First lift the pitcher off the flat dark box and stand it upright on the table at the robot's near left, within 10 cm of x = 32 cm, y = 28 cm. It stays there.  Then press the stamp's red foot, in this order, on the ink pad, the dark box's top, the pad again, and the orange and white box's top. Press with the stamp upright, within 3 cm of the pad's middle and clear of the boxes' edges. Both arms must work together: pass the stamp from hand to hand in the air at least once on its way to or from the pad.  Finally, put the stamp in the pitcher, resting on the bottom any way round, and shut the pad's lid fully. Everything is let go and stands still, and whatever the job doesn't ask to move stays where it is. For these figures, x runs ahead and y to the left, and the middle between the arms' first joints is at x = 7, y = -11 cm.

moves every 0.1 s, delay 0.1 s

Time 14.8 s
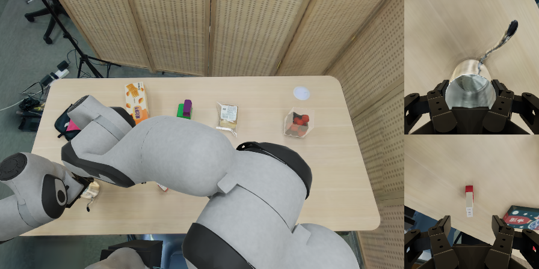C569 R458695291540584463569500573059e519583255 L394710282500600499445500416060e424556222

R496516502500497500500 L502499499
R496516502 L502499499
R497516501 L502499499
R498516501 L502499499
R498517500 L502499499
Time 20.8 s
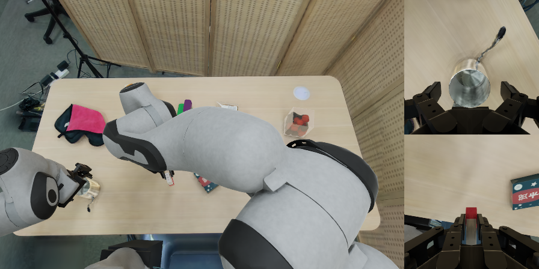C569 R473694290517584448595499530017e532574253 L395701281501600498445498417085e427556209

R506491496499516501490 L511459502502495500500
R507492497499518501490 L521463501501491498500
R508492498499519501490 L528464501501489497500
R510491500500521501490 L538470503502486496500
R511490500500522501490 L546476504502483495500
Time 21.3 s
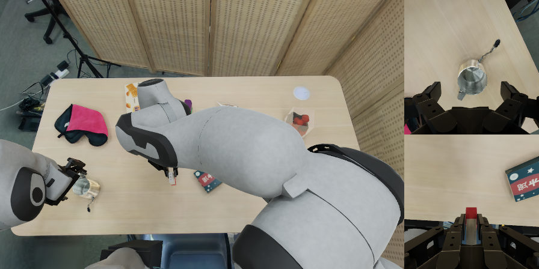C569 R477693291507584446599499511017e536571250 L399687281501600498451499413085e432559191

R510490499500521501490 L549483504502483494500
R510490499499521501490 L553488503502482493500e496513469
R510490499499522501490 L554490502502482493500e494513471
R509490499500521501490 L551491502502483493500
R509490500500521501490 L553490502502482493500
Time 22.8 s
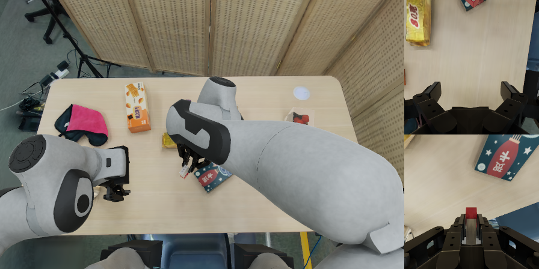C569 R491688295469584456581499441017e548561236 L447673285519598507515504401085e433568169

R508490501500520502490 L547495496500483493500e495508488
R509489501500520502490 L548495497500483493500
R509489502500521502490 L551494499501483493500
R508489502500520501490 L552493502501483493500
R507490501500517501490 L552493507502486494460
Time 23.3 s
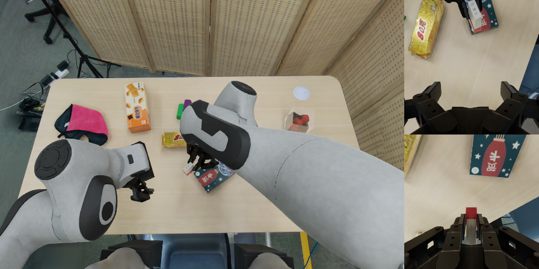C569 R495686296460584465565499424017e551559230 L463671284523597510536501407085e434570167

R504491501500514501490 L549493510502489495460
R502492500500511502490 L545494513501492495460
R500493501500510502490 L541495513500494495466
R499493501500508502490 L535496512500495496474e507485524
R498494501500506502490 L531498512499497496483e508486523
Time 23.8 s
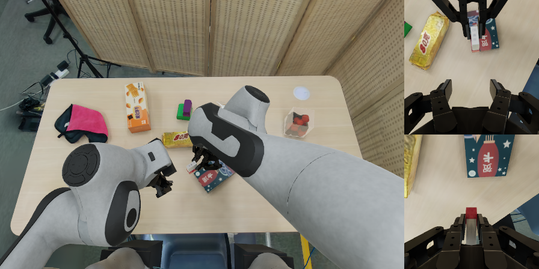C569 R498685297455585471553499415017e552557225 L476669286524596515547502412051e433568169

R497494501499504502490 L528498511500498497492
R496495501499503502490 L523498511500498497500
R496495501499502502490 L521498511500498497500
R496495501500502502490 L520498511500499497500
R497495501 L519498510500499497500
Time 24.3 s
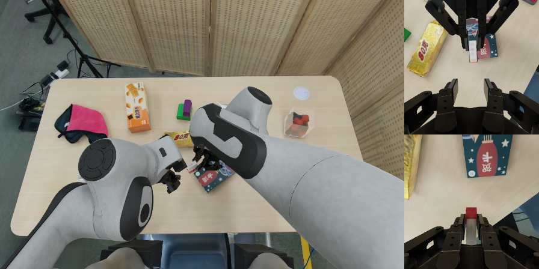C569 R498684297454585472551499414017e553557224 L482669288525596515549501413038e436566174

R498496500 L519498510500499497500
R499497500 L517498509500499497500
L515498507
L513498506
L511497506
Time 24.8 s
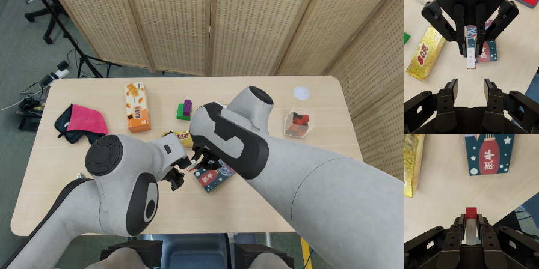C569 R497683297453584474550500413017e553557224 L485669290525596514549501413038e436564177

L510497505
L510497505
L509498504
L507499502
L504500501
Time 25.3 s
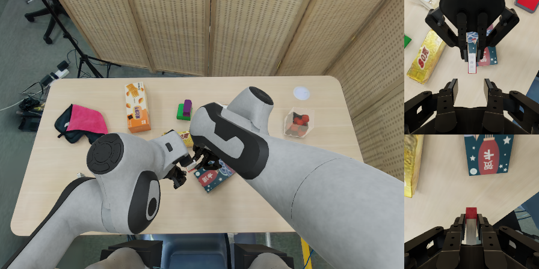C569 R497683297453584473549500413017e553557224 L486668291527595515549500413038e437563178

L502500500
hold
hold
hold
hold
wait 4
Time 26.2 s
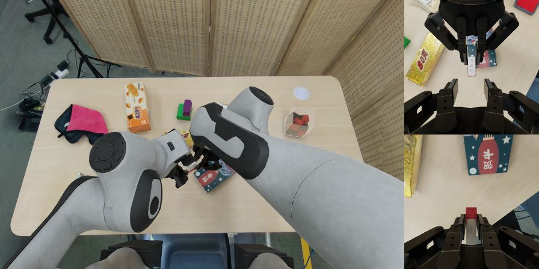C569 R497683297453584473550500413017e553557224 L487668291527595515549500413038e437563180

L505508502
L510516505
L515524507
L518531508
L514526506
L510517504
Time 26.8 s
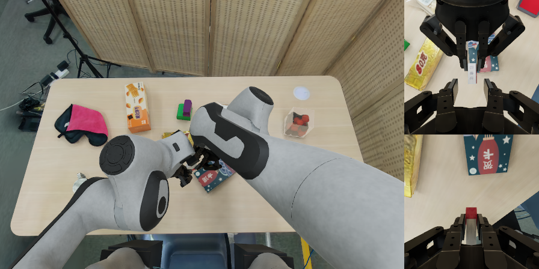C569 R497683297453584473550500413017e553557224 L491673293527595517550501414038e438560185

L507508504
L505503503
L504501502500501500462
L503501502500501500462
L502501501500501500465
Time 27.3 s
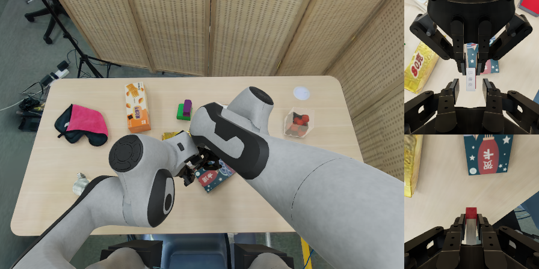C569 R497683297453584473550500413017e553557223 L492676294527595516550500414030e439559191

L501501501500500500474
L500501501500500501483
L500501500500500501487
L499501500500500501487
L499501500499500500487
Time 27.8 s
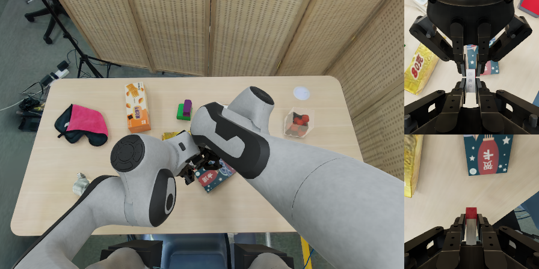C569 R498683297453584473550500413017e553557224 L493676294527595516550500413013e439559191

hold
R498500499
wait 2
R498500499500500500519
R498500499500500500519
R498500499500500500519
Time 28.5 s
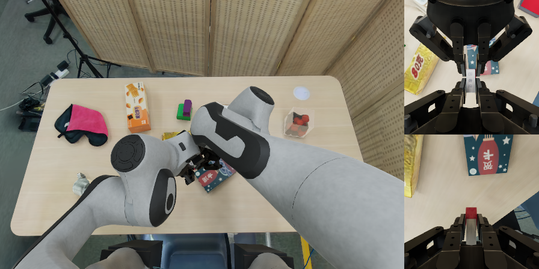C569 R498683297453584473550500413020e553557224 L493676294527595516550500413013e440558191

R499501500500500500512
hold
R502501500 L500497500
R502501500 L500497500
R502501500 L500498499
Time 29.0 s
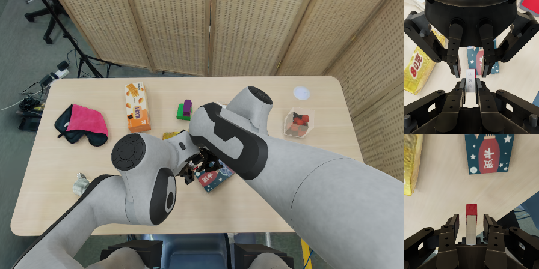C569 R497683297453584473550500414036e553557223 L493677294527595515550499414013e440558192

R502501500
R502501500
R502501500
R502501500
R513498507
R525494513
R537490518499499500500
R545487521500497500500
R548486522500495499500
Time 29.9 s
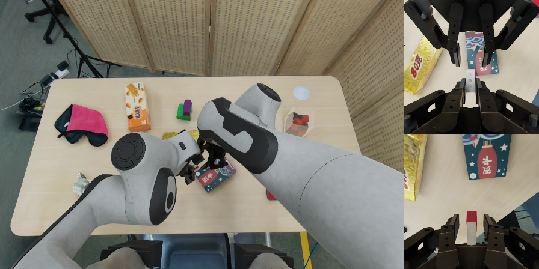C569 R503682300452583473548500412036e554557224 L493676294527595515550499413013e440558192

R534489516501495499500
R534492512501491499500 L507501498500502500490
R537494508501488498500 L516501497500504500490
R544495508501485498500 L525501496500506500490e507498508
R536497508500488498500 L525501496500505500490e508498508
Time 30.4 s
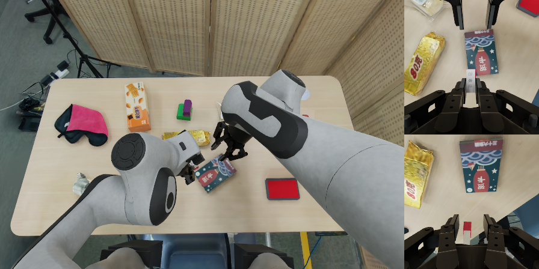C569 R517678305453584472553501415036e557557225 L494676294527595515548500413013e440558192

R539499508500487499500 L535502496500507500490
R542501507500484498500 L541503497500509500490
R547501507500482498500 L549503497499511500490
R538502507500486498500 L542504499499508500490
R540501508500485498500 L545505498499509500490
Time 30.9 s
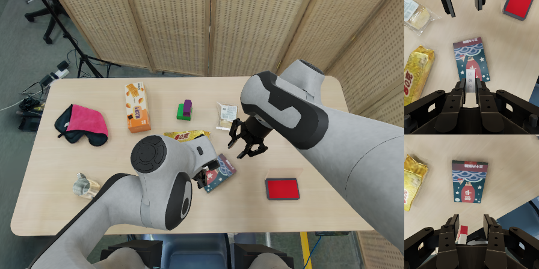C569 R532676306458585467565502424036e559557226 L505675291528595513540501408013e442558193

R542501508500484498500 L547505498499510500490
R548500508500482498500 L552505498500511500490
R539501508500486499500 L543505500500509500490
R541501508500485499500 L545505500500509500490
R544501508500484498500 L548506499500509500490
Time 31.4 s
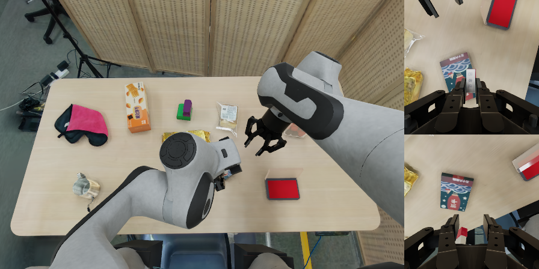C569 R546675308464585463575503434036e561558229 L519675289530595508528500404013e445557201

R549500508499482498500 L554506498500510500490
R539500508499486498500 L545505499500507500490
R541500508499485498500 L547505499500507499490
R545501508499484498500 L549505500500508499490
R550500508500482498500 L555505499500509499490
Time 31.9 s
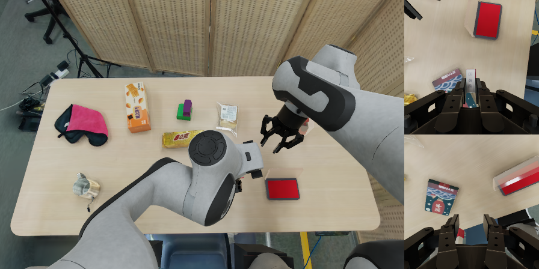C569 R560675309471586459585503447036e563559233 L532675287530595505515500401013e447556209

R541501508499486498500 L547505500499506499490
R542500508499486498500 L549505500499506498490
R545500508499484498500 L551506500499506498490
R550499508499482498500 L556505499499508498490
R541500508499486498500 L548505499499506498490
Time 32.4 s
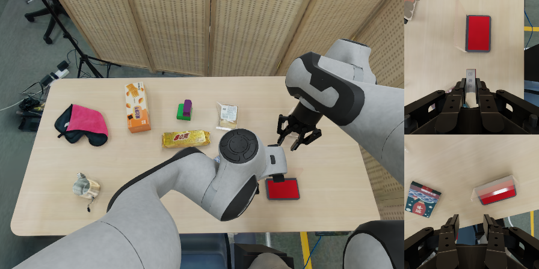C569 R574674310479587456592503461036e564560236 L546676285529596502502501400013e451557220

R543500508499486498500 L551505498498506498490
R546499508499484498500 L553505497498507498490
R551499508499482498500 L559505495498508498490
R541499508499486498500 L549505495497506498490
R543499508499486498500 L549509495497506498490
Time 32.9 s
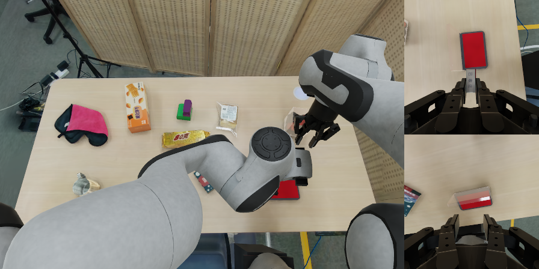C569 R589674312487588455597502476036e567561239 L561676283529596499490502401013e454560232

R545499508498484498500 L549514497497506499490
R551498508499482498500 L553517496498507499490
R548499508498484498500 L547530497497505499490
R543499508499486498500 L538542498497503499490
R537500509499488498500 L528552500497501499490
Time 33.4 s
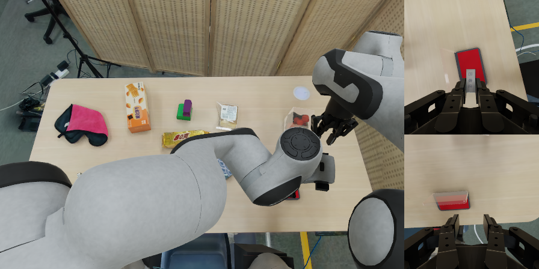C569 R604673313495589454600502492036e569563241 L574679281529595495479502402013e461566243

R526500508499490498500 L521557502
R517501508499493498500 L518558502
R511501507499495498500 L516550501499498498490
R509502507498496498500 L515541500499498498490
R509502506498496498500 L514533500500497498490
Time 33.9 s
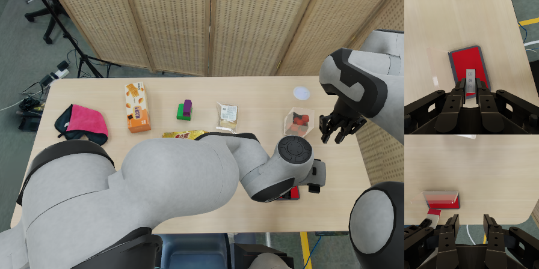C569 R610672313497589454600502498036e570564243 L577696281528596493476499403013e468574253

R509501506498496498500 L514525501500497498490
R507501505499497498500 L513521500500497498490
R504501503 L512519500500497498490
L511519500500497498490
L511520500500497498490
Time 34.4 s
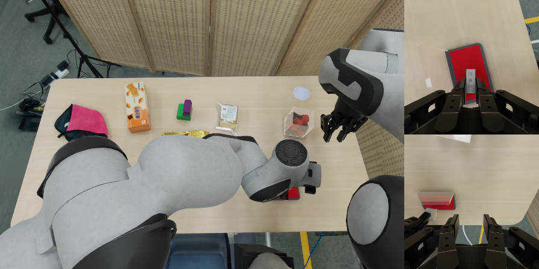C569 R612673315500588453600500501036e570565245 L577703282528596492476499403013e471577256

R498498500 L511521499500497498490
R498498499 L511518499500497497490
R498498499 L511517498500497497490
R498499499 L511517498500497498490
R498499499 L510518498500497498490
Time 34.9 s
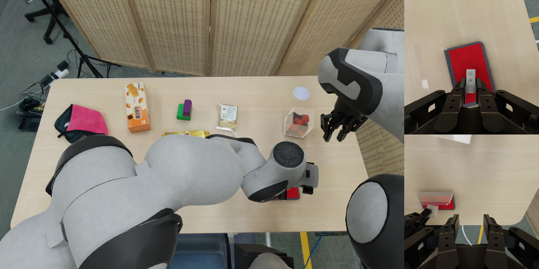C569 R612673315501588453600500502036e570565245 L578707282528596492477499403013e473579257

R499499499 L510519498500497498490
L509521498500497498490
L508521498
L507520497
L507520497
